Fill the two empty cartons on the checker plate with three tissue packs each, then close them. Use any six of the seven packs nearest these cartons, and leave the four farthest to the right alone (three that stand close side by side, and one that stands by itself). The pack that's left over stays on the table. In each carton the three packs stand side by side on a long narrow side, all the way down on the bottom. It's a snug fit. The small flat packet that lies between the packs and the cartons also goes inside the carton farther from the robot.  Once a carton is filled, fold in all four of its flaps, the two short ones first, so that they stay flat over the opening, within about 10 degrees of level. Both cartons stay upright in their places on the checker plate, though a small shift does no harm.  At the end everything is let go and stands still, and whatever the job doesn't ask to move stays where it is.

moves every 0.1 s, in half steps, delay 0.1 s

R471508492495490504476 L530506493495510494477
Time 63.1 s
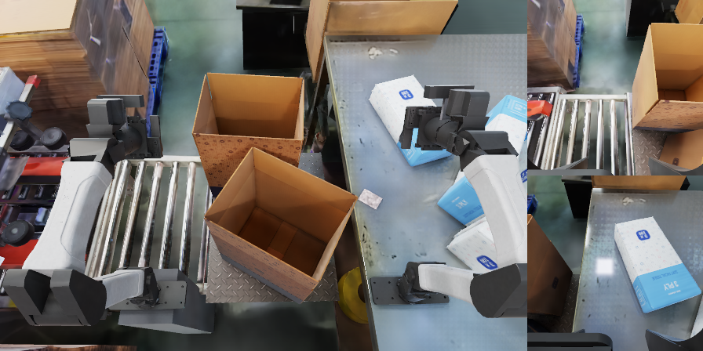C562 R599670366503567575600496499074 L425674363501570572600499500073

R442516483490480507476 L559514485492518489477
R429520479487476510488 L572516483488522484489
R416526468481472512484 L589522472484528479485
R413534458477470513473 L592528463477528477474
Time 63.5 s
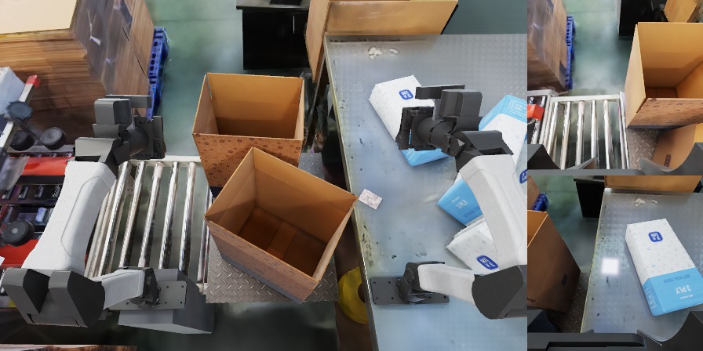C562 R591670366494567574600498509038 L433674363509570571600495492039

R421536455474474512487 L586532458476526478488
R420540448471472512483 L587536449471526479488
R425542444470474510473 L583538444469526479477
R428542444470476510487 L579542442468526481491
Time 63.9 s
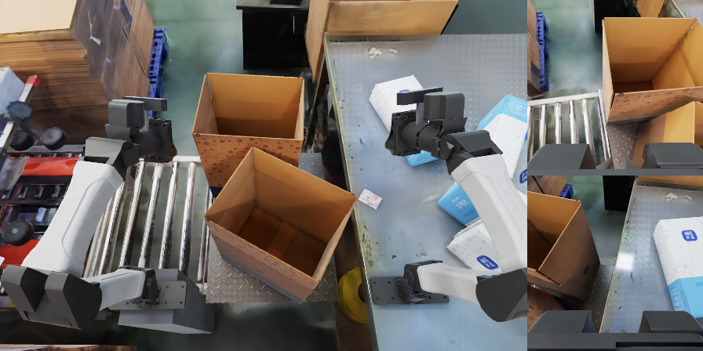C562 R579672361480570568597503525000 L445675359525571566597486478000

R449538453473484508500 L557540452469518486506
R459538456472488506500 L545540453469514489500
R465538457474490505500 L541542454470512490496
R465540457472488503500 L539538453471514492500
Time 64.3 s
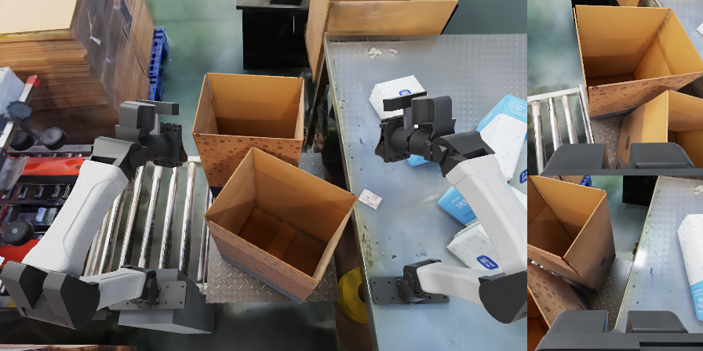C562 R573673357473573563594507532000 L451676356533572560594480472001

R467538460472490503500 L536536455472514493500
R474538462474492502500 L530538457472510493500
R476536465476494501500 L525538461474508495500
R479534466477494503500 L525536463474508495500
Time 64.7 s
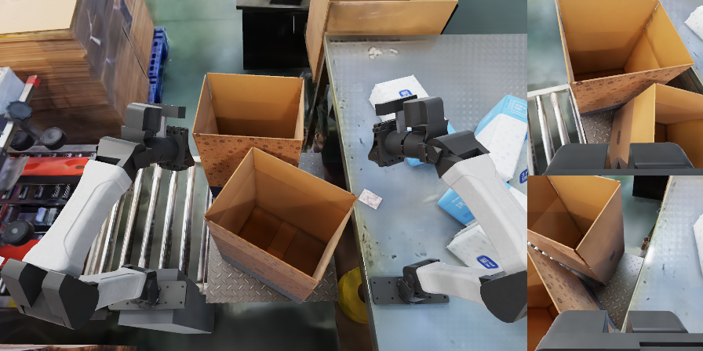C562 R569674354469575559592509537000 L456676353539573556592476468000

R479534466477494503500 L524538462475508497500
R480534467477494503500 L524538462473508498500
R481534469477496500500 L521536464475508497500
R487534472479498499500 L513536468476506498500
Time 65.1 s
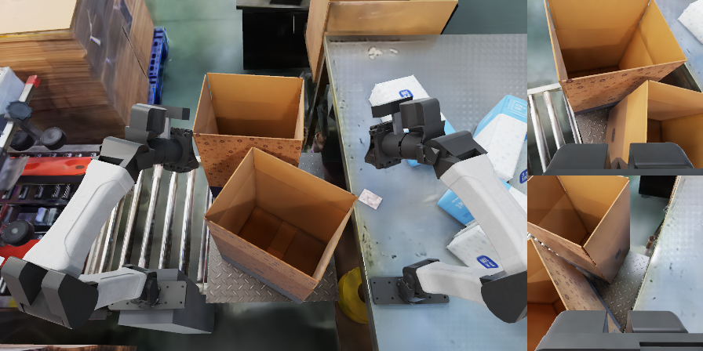C562 R566675352466575556591511540000 L459677351542574552590473465000

R492532476479500499500 L508534471477504500500
R496530478482500499500 L507534472477502500500
R497530480482500499500 L505532474479502499500
R497530480482500499500 L505532474480502500500
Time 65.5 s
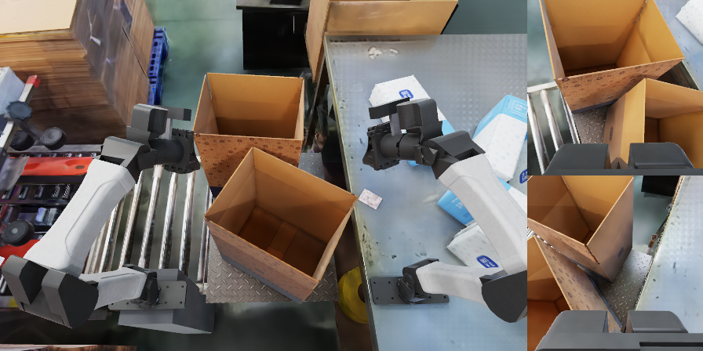C562 R565675352465576555590512541000 L459677351543574551590472465000

R498526481484500499500 L505528476483502500500
R498520484487500500500 L504522482486502501500
R499512488493500500500 L500516487490502500500
R498508494 L500512493
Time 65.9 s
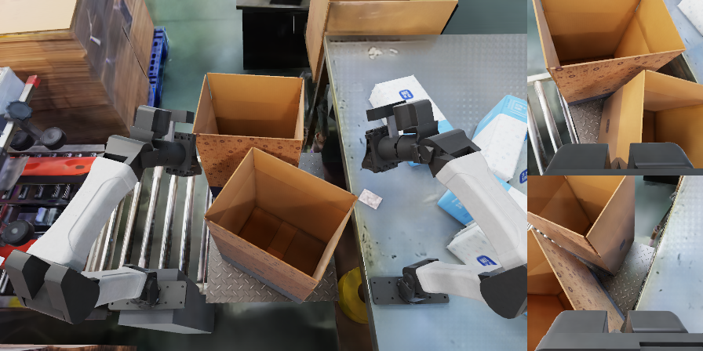C562 R565678350466579550591514540000 L460680348544578545589470466000

R500506497 L498506497
R500506500
R500506500
R502506499 L498498504
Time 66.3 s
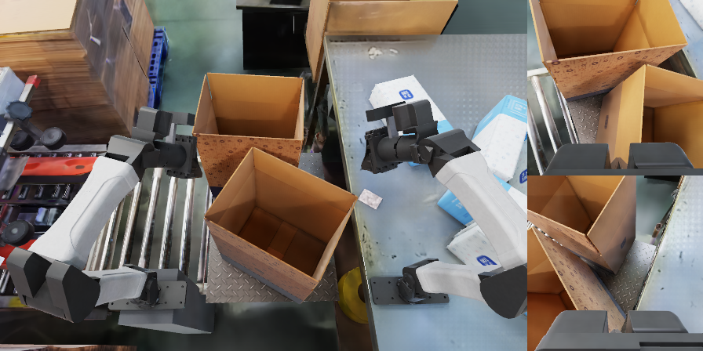C562 R565678349465580549591515540000 L460681347544579543589469467000

R500504500 L498498504
hold
hold
hold
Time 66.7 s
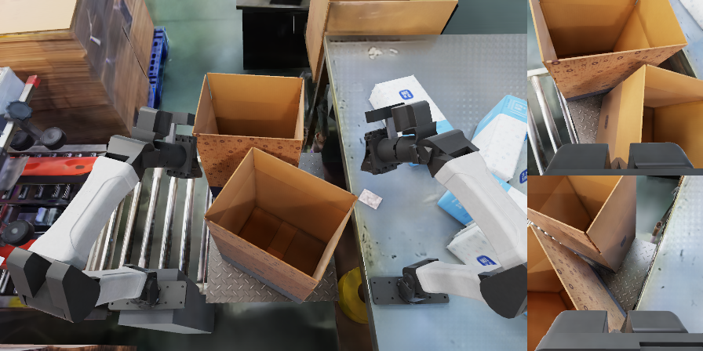C562 R565679349465580548591515540000 L460681347544579543589469467000

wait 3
R478504481496490501500 L524502482495508496500
R458512461488482501500 L547506462488516491500
R451516452484478502500 L555508453484520489500
R453522438478476501500 L560512437476522488500
R456524428476476501500 L560516430472522489500
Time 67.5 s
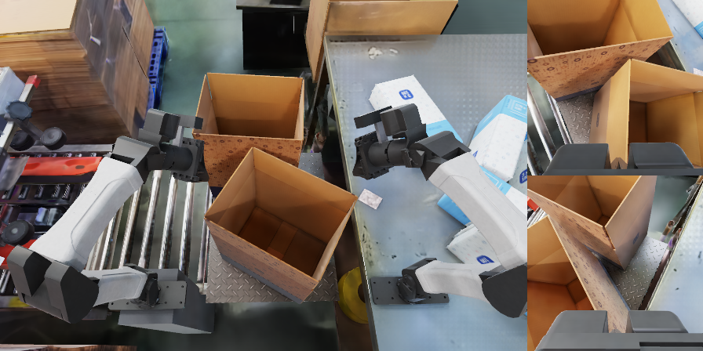C562 R559680345460581542586517548000 L466681344550578538585465460000

R461522429477476500500 L552516430471520492500
R463524425476476498500 L550518424468522494500
R468528424474476495500 L548518418466522495500
R474528429476478495500 L542518426469520496500
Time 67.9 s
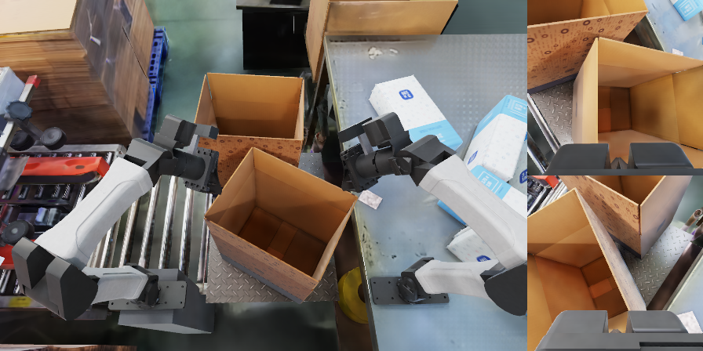C562 R551683335456585529579522558000 L474683334557579522578457454000

R483544438480478487500 L536530425468520501500
R491556444484476479500 L530546427466520508500
R495552461489480478500 L524544439471516512500
R516556478497484472500 L507560452476514521500
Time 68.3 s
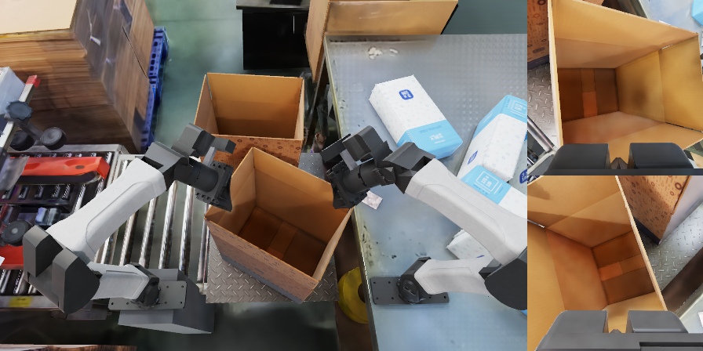C562 R546691323458590511571525566000 L481689323557582501572451451000

R535558493507488467500 L490568467485512529500
R536550501510490470500 L485562476489510528500
R554534495513490468500 L468550464489510531500
R569518488516492468500 L455532451488514534500
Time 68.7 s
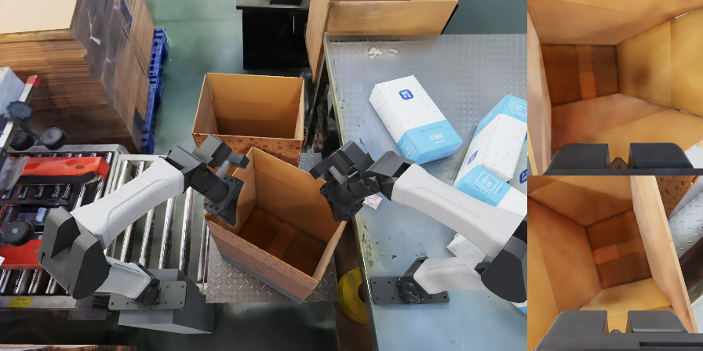C562 R549699320470595508570516569000 L481697318548587490574453452000

R570508487515492471500 L455522451490514530500
R581504474515496474500 L450520440485516534500
R587504469515500474500 L445520431481516534500
R581504471513502478500 L446518435483516533500
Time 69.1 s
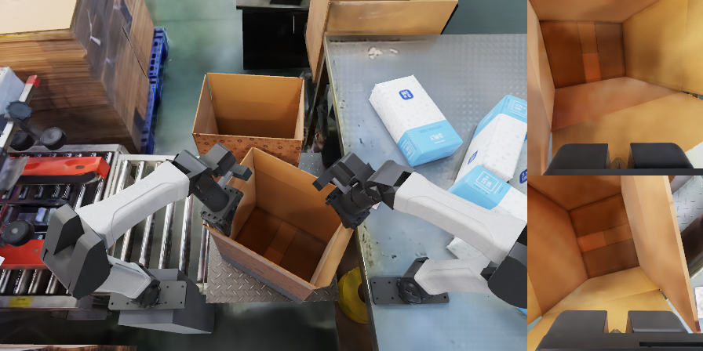C562 R557702316480597511571506571000 L478699311539590482576458450000

R579518472513508480500 L447530437481516534500
R575534476514516485500 L449542443481518537500
R566538480513518488500 L454544452484516535500
R550546490513522490500 L456554455484516535500
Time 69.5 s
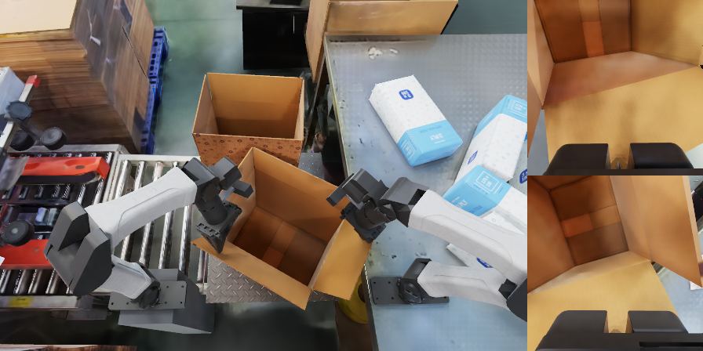C562 R569707309490599514573498569000 L473703302525592470577462449000

R537552502515524494500 L459562459485514534500
R526548508515522496500 L465558467487512530500
R520554513514522499500 L471568475492510526500
R509560518514522502500 L480576487496506521500
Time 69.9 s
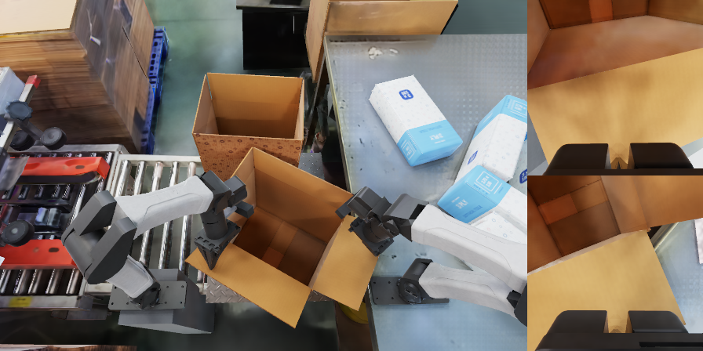C562 R577718304499599513578493562000 L466713293506590456580469448000

R503546523514518505500 L490564497502506513500
R496522528514514505500 L500544510508504507500
R488502534515510506500 L509522518513502500500
R500486517502506496500 L505486514507496502500
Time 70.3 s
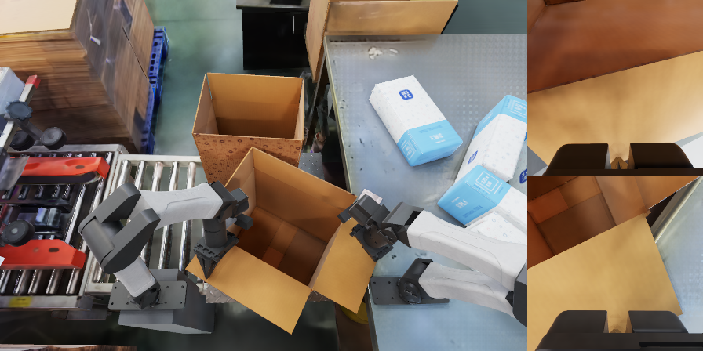C562 R578724303500599514582492557000 L464719290500588452581472448000

R519474498489506486500 L499454506500492507500
R522470493488504484500 L498448504499492508500
R508450514494504489500 L513442528507492500500
R492436536 L527442552518490491500
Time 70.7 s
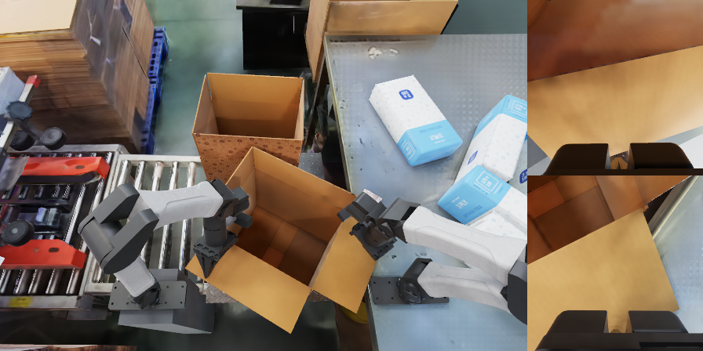C562 R579722302505600509582491557000 L464716290498587451582473449000

R480430550 L536444568526488485500
R473434563510498503500 L538450577532490483500
R472440566515496504500 L531458577534490485500
R473444571519496506500 L526462581535492486500
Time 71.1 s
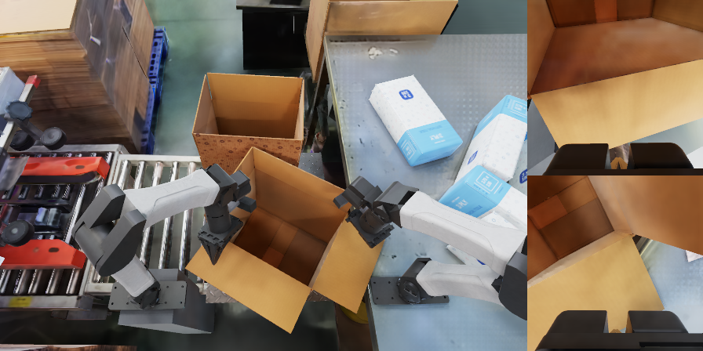C562 R574714309504599510583491555000 L470709298508591459582470451000

R471444577523496507500 L524464587538490487500
R470442583526496508500 L525462596542492486500
R468442587526496508500 L525462599544492485500
R465440589529496508500 L523462606546492485500
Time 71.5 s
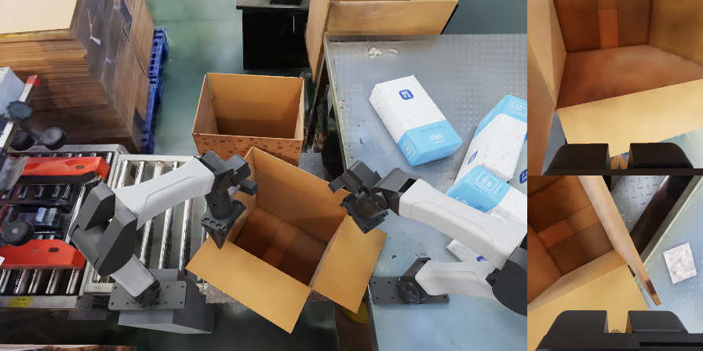C562 R568707318498598518583492555000 L473705308515594470583472451000

R464440592532498509500 L519462611548492487500
R464440595533498510500 L518460617550492487500
R462436599534498512500 L515460622552492489500
R463434603535498513500 L507462625553492490500
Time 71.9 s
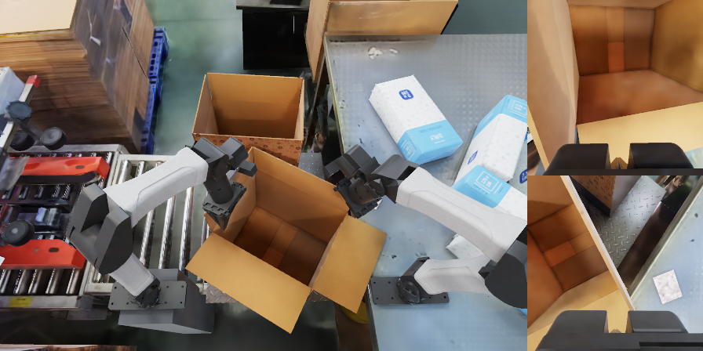C562 R562700328493596527583491554000 L476701320520597485584475452000

R461434605537498512500 L503462626552492493500
R461434605536498511500 L497462628552492496500
R460434603536498511500 L495460629550492497500
R463432603536500511500 L491462630552492499500
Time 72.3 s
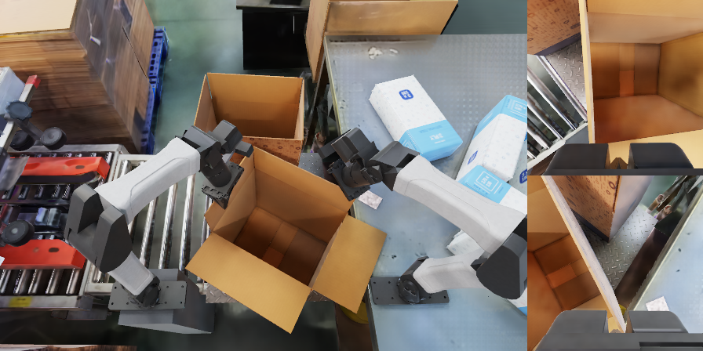C562 R555693340487591538583490554000 L475697335524597505586481452000

R463432606536500511500 L485464629548490501500
R463434606534500509500 L482468629546488505500
R463436606533500507500 L479468629546488505500
R461442607532500506500 L476466631545488506500
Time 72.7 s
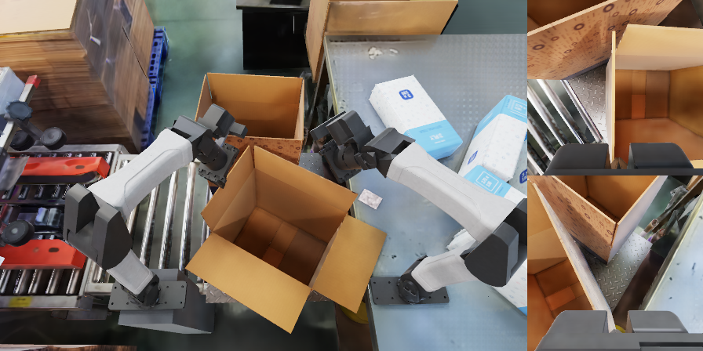C562 R548686352482586548584488553000 L473694349524595522588489455000

R462446609532500506500 L472464632545486506500
R462450609529500505500 L470460633545486506500
R462458609529500505500 L468464630543486507500
R461462610528500504500 L465468627542486509500
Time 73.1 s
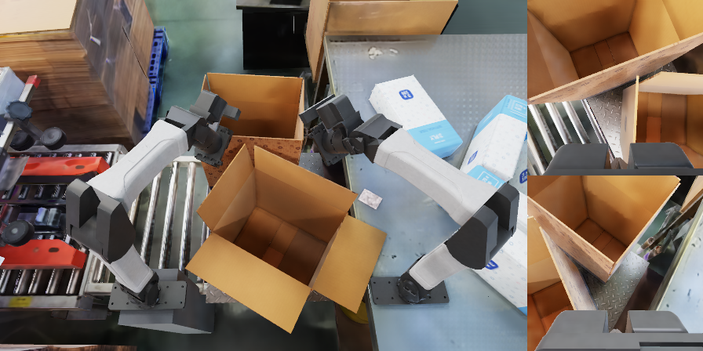C562 R540683364478581554584487553000 L469691364520590538591497460000

R461466610528500504500 L465470627540484510500
R462472612527500502500 L471498607528488511500
R463476613527500502500 L479522591517490512500
R466480611527502502500 L484544575508492511500
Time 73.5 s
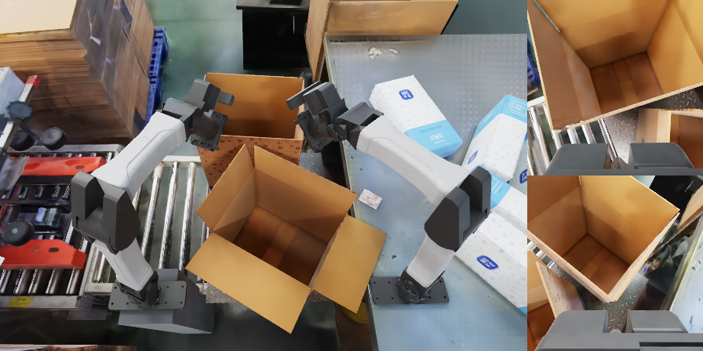C562 R532684376476577559583485554000 L465692376514587547594504465000

R468488610527502499500 L494540578510494507500
R469494609526502498500 L498526587516494505500
R471496607525500496500 L502510596523494500500
R476514598518500491500 L504494615532494499500
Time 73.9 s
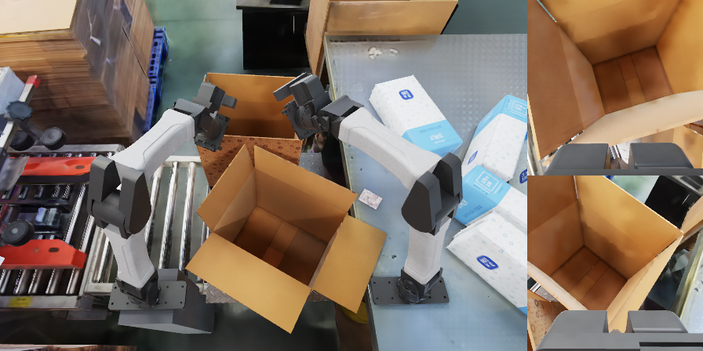C562 R526687387476574562583482553000 L465702381511589544594505466000

R486528588512500486500 L501486624536492498500
R494534575508500481500 L497480622536492498500
R519536551499500476500 L497498618534494499500
R542536526490502470500 L499514614530494500500
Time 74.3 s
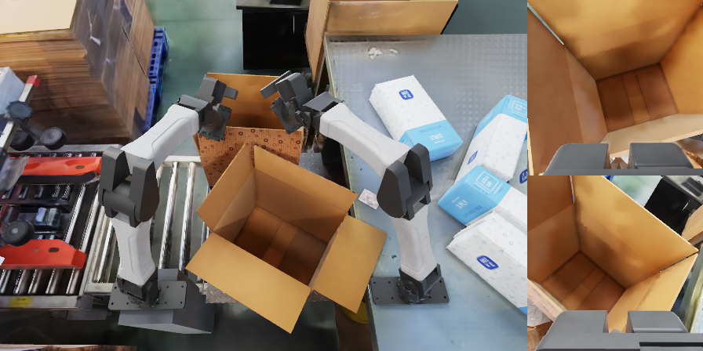C562 R520695397478574564581478554000 L466704393512585551595505469000

R553530510487504470500 L500522606528494501500
R582526496479508466500 L500538603526494501500
R602528485472510463500 L498550597521494501500
R605520493476512465500 L497544585518494501500
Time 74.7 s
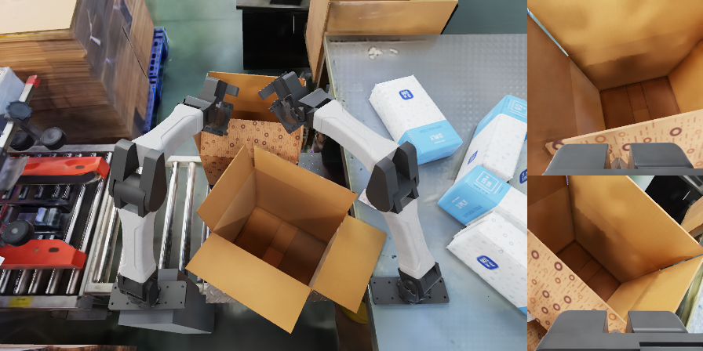C562 R523700399486579559579473555000 L467712403512582556595506471000

R616516500477516470500 L494542575517496502500
R620518499475520474500 L494542565514496502500
R610518499476518475500 L495534559514496502500
R603534497474520479500 L494516552514496502500
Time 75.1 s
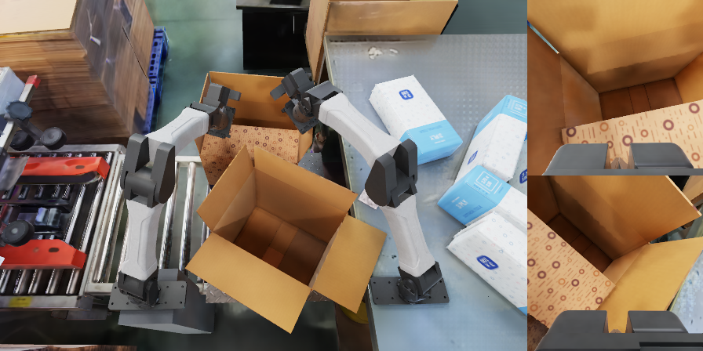C562 R536703398498587549580472552000 L467722408511582556596506472000

R596548495471520485500 L493506543514496502500
R582552493473520488500 L494506535511498502500
R571564494472520493500 L493492538514498502500
R561570494472522499500 L495478539516498501500
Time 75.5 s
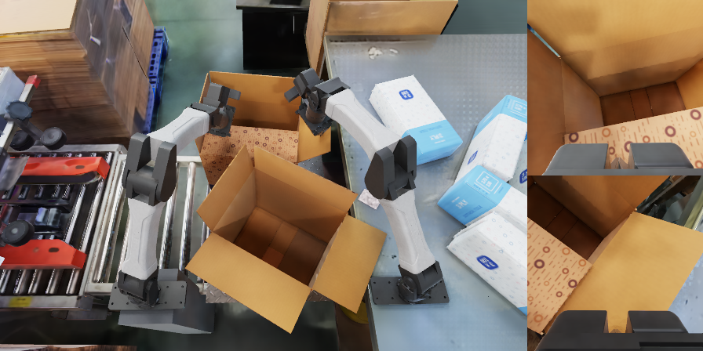C562 R548710398509592537583473549000 L467723411511581558596507472000

R545562496477518503500 L493470538516498501500
R533568497478518507500 L493450538518498501500
R524566499482516509500 L493434540520498500500
R517554502484514509500 L493426540521496501500
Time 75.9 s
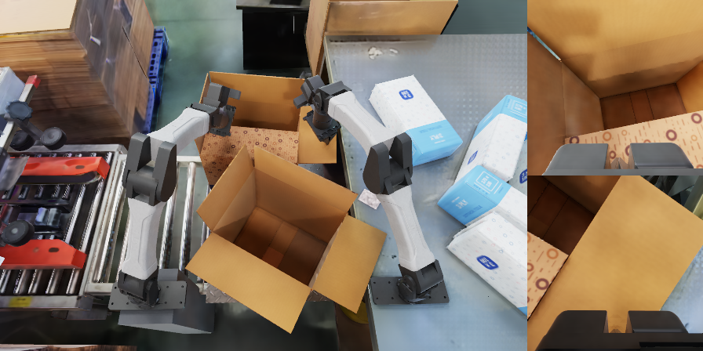C562 R554721397511596525587478544000 L468722411512580559596507472000

R512532503490510507500 L492430539520496500500
R509510506496506505500 L490440533518496501500
R512480506500506507500 L489446528517496502500
R516464508502508509500 L489446528517496502500
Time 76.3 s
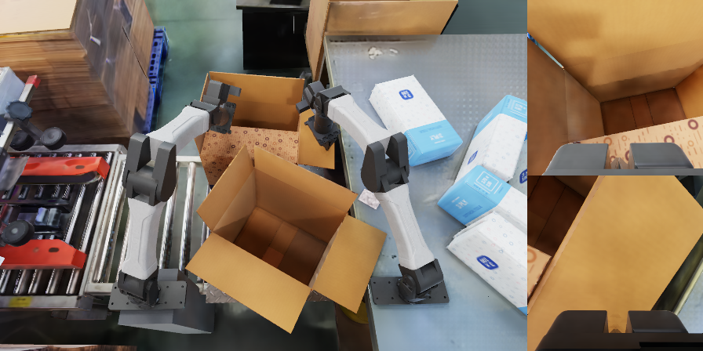C562 R555728396510598519589482542000 L468720413512579561596507472000

R519456508503508508500 L489446528517496502500
R520448510503510508500 L489446528517496502500
R518442511506508508500 L491448527516498501500
R514438512509508508500 L493452523513498500500
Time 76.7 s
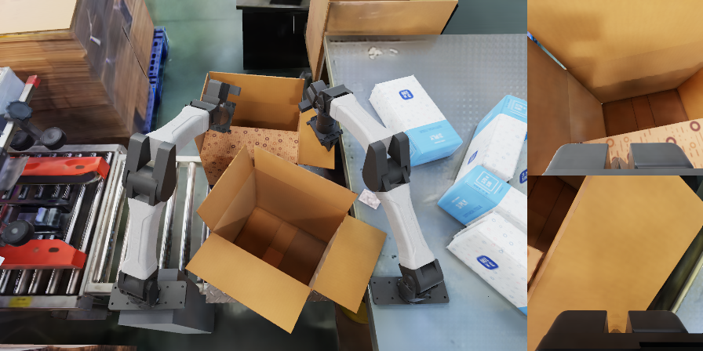C562 R557726396509598517590485540000 L467718414511577562596508473000

R513440510508506507500 L495464516510498500500
R514436509509506508500 L499480508507500500500
R514430512509506508500
R515426514510508510500 L502512496
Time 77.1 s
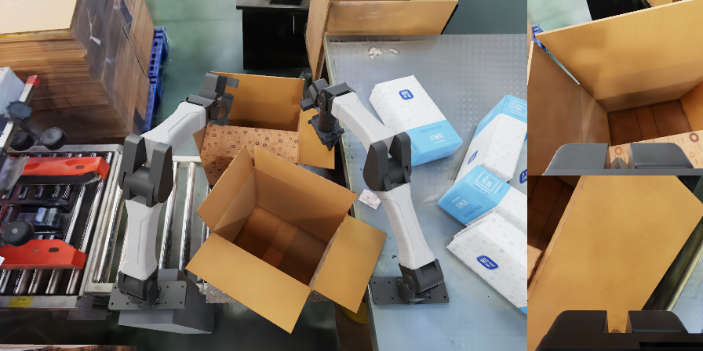C562 R557726395509598515591486539000 L467712417511573568596510474000

R514430515510506507500 L502518493
R511436514510506507500 L501518492
R509438516512504506500 L501518492
R508442514512504506500 L501518492
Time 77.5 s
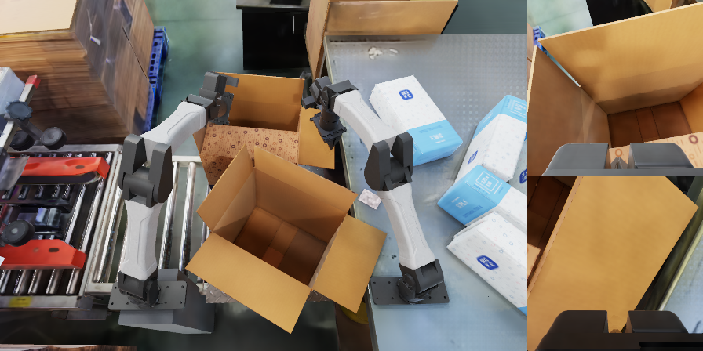C562 R558724395508599515592487538000 L467712417511573568596510474000

R508444514512504506500 L501516492
R508444514512504506500 L501514494
R508450514509504506500 L502510496
R507466510506502505500 L503506498
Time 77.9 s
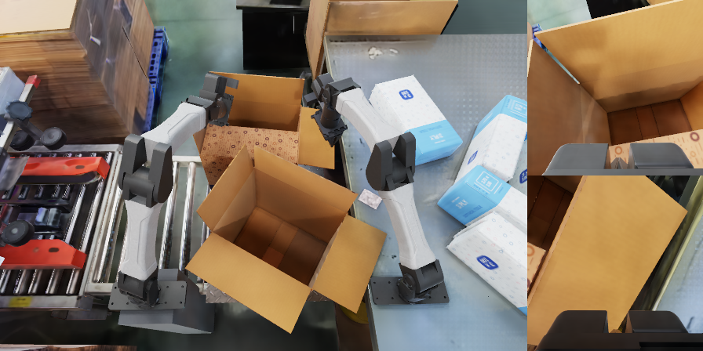C562 R558720396507598518592487537000 L466713417510574567596510474000

R504486505 L503506498
R500504497 L503506498
R498512494 L503504498
R498514494 L502504499
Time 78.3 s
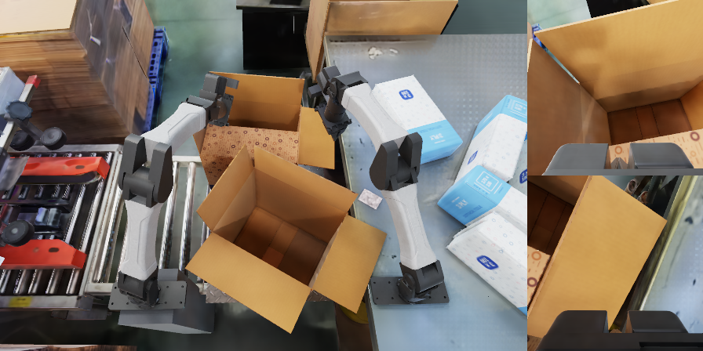C562 R559715398505598521593488535000 L466713416510574567596510474000

R499514496
R499514496
R499512496
R501512494
R502512496
R502508499
R500502503
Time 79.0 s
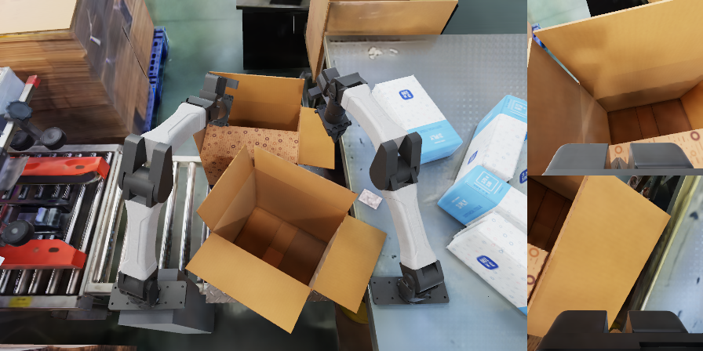C562 R559717397505598519593488535000 L466713416510574567596510474000

R498502504
R498502504
R500502503 L512488476492502499500
R500502503 L522472453485506496500
R500502503 L526460435482508496500
L533442417478510494500
L540422410480512490500
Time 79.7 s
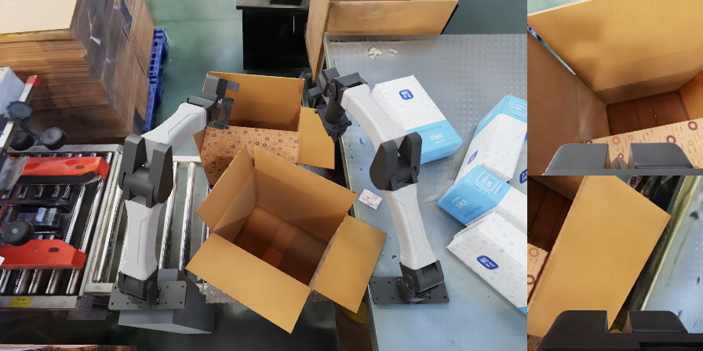C562 R559717397505598519593488535000 L467714412510578562596510472000

L538416408482512489500
L532420403479510489500
L527432397476508491500
L523444395471508492500
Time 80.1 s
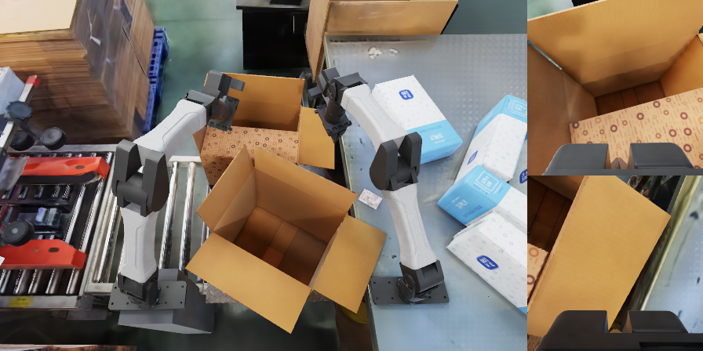C562 R559717397505598519593488535000 L472703401517582555594504465000

L521448389470508493500
L517448387470508493500
L515442388472506493500
L513440388472506493500
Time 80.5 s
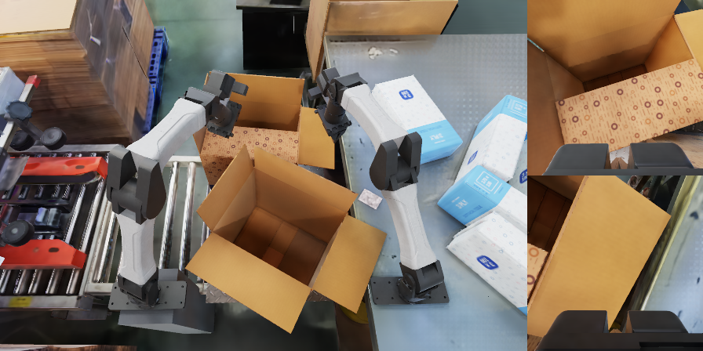C562 R559717397505598519593488535000 L475698388521587544592498460000

L510442384472506493500
L507450384471506495500
L502456380468504497500
L499462376466504498500
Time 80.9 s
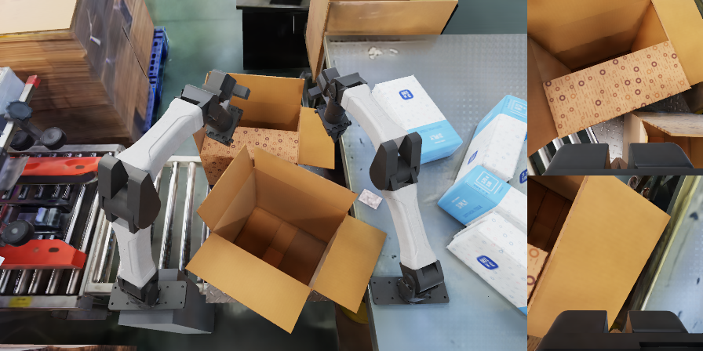C562 R559717397505598520593488535000 L477691376524591535590493457000

L496468375466504501500
L491472372462504503500
L487476370461502505500
L485480374459502506500
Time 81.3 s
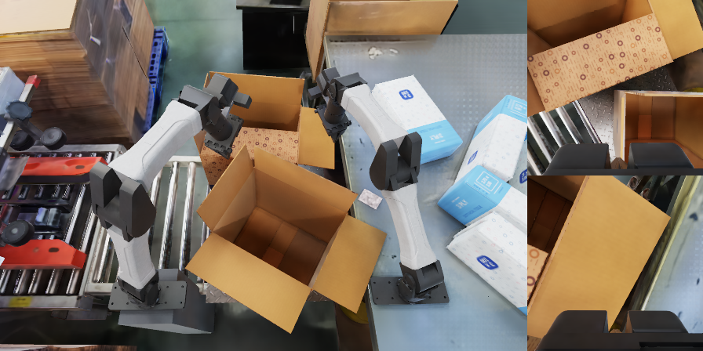C562 R559717397505598520593488535000 L477688364524594524589489455000

L486498375456502511500
L487514380452502513500
L489516403461500512500
R514490479496490498540 L484534436469498516500
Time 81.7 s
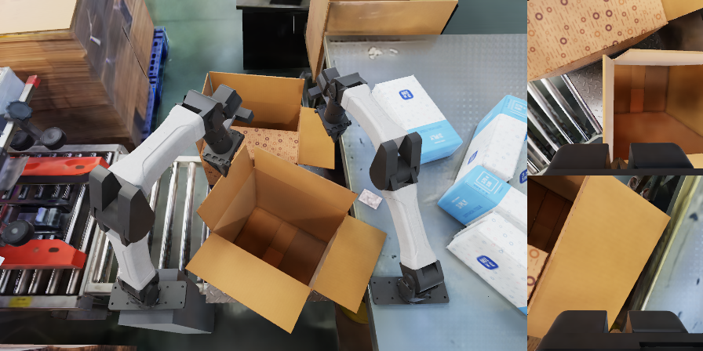C562 R559717397505598520593488535000 L475690350519598506588486454000

R527478457492480496540 L483552470477498520500
R531466449492478496533 L484560485482498519500
R533438450498474501540 L461560505488498527500
R533422455506472505527 L440550523497498532500
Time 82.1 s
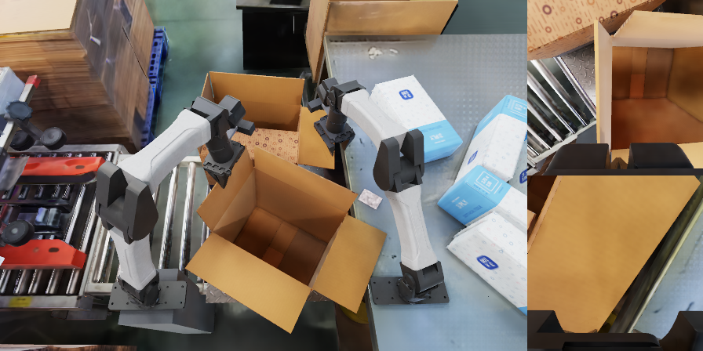C562 R564720387508599509588489546054 L473697345512599495589487455000

R531428459506474505516 L435532534506498531500
R535442453504472505500 L423534538507498532500
R534456449501472504500 L414540542506500538500
R533468447498474504500 L421542538505500536500
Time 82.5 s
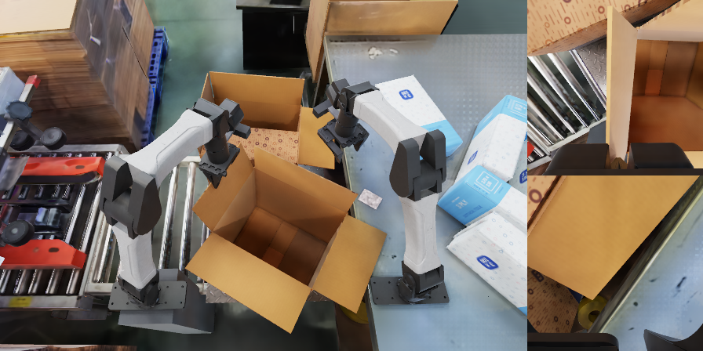C562 R570713377506600508581491558070 L465701350500600498590499456000

R533468445499476506500 L429558536501502534500
R532468443502474506500 L439570532497504532500
R530470447502478506500 L449570529497504530500
R531472444502476506500 L455574527497504525500
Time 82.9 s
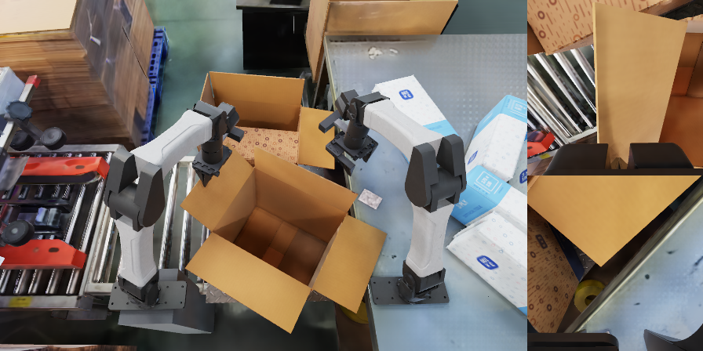C562 R576712365506600502574495568070 L457710354485599497589512455000

R529480443503476508500 L460572523497504522500
R528484444502478506500 L466564521499504518500
R528488441502478506500 L475546517499502516500
R527492442503478508500 L480526513501502512500
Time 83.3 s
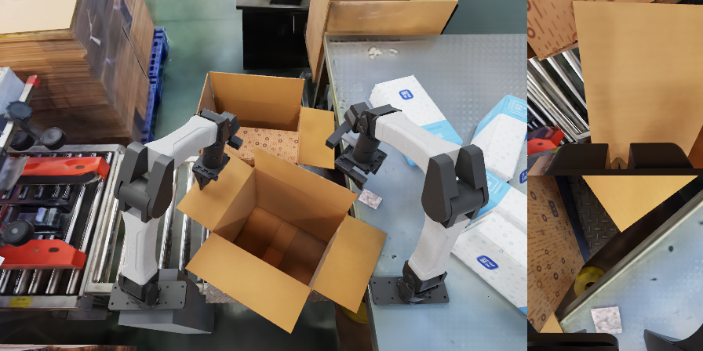C562 R581712355504600499565498576070 L454719355478597495587517453000

R526494445503480508500 L486512511503500508500
R517488470505488506500 L482478509506504508500
R506486498508494507500 L478448507508506511500
R498486511509496506500 L479444506508506511500
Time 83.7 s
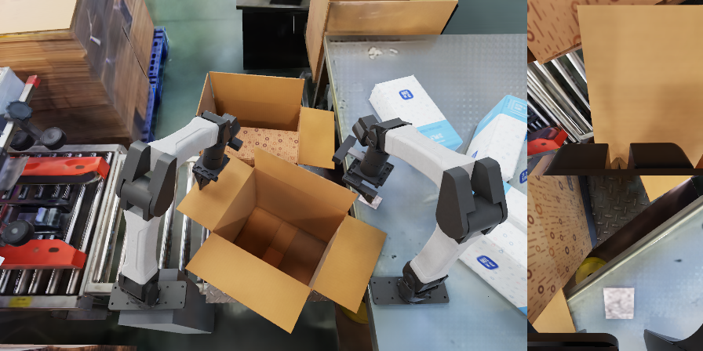C562 R584712347503600497559501581070 L453719356475597497586520453000

R499486508508498504500 L507428512517508502500
R499486506505500504500 L534414519525508493500
R500486503505502504500 L544416522527508489500
R500486503505502504500 L563422520526508485500
